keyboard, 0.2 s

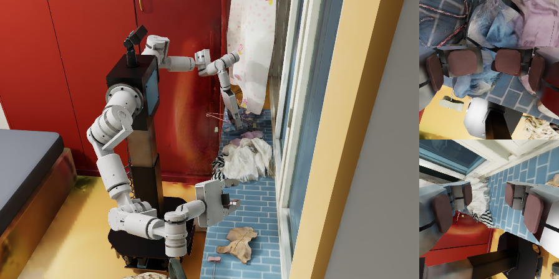R 107 1052 1145, 48 46 74, 7 82 -56, 67. L 174 1254 1943, 25 97 -1, 27 -8 -96, 4. Camera 1276, 0 56 83, 100 0 0

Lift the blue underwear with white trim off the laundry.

R> z2 L> d1 f2 x1
